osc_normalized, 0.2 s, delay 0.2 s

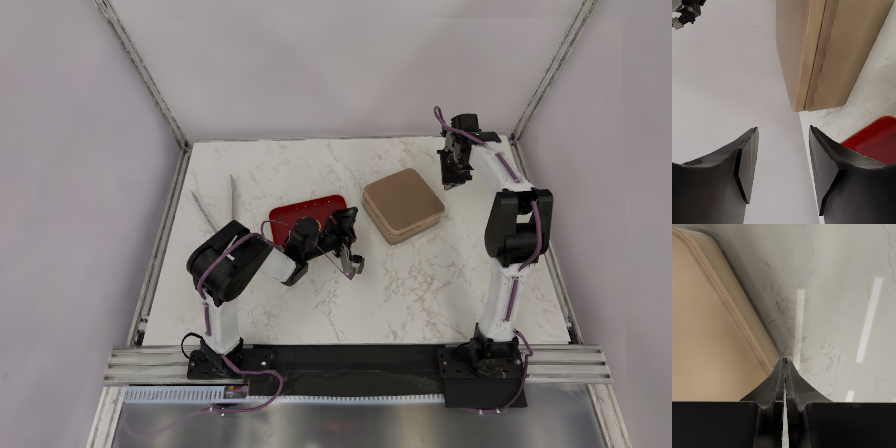R 477 -280 102, 41 3 -91, 5 -100 -1, 0. L 365 -7 111, 51 -84 -21, -13 17 -98, 41. Camera -164 13 974, 51 3 -86, 0 -100 -3

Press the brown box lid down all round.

[0.010, 0.004, -0.031, -0.001, 0.019, -0.004, 1.00, 0.040, -0.084, -0.050, 0.001, 0.001, -0.024, -0.27]
